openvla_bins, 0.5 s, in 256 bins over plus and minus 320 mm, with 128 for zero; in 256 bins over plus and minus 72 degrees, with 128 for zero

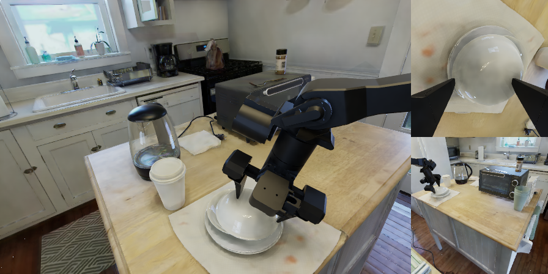R 112 142 434, -19 79 59, -85 -44 31, 86. Camera 409, -9 -89 -46

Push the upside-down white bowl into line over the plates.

126 128 129 128 128 128 255
